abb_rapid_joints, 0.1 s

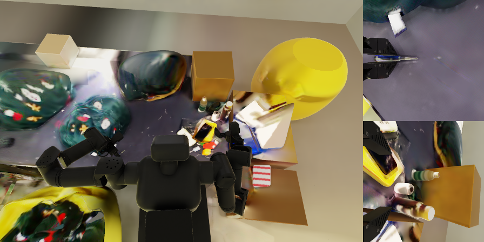R joints 28 -11 -36 -155 -6 67 42, 374 -353 192, 79 19 -59, 25 -97 2, 108. L joints -71 93 -99 -129 57 65 -13, 231 402 18, -2 0 -100, -73 -68 1, 13. Camera -160 -32 1308, 46 -3 -89, -3 -100 2
T_ROB_R: MoveAbsJ [28.4,-10.9,-35.5,-154.8,-6.0,67.4,41.7], vmax, fine, tool0;
T_ROB_R: g_MoveTo 107.8;
T_ROB_L: MoveAbsJ [-71.4,93.2,-98.6,-128.7,56.6,64.7,-13.0], vmax, fine, tool0;
T_ROB_L: g_MoveTo 12.6;

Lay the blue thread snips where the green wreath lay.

T_ROB_L: MoveAbsJ [-75.1,93.5,-94.5,-131.8,59.3,70.7,-14.9], vmax, fine, tool0;
T_ROB_L: g_MoveTo 0.0;
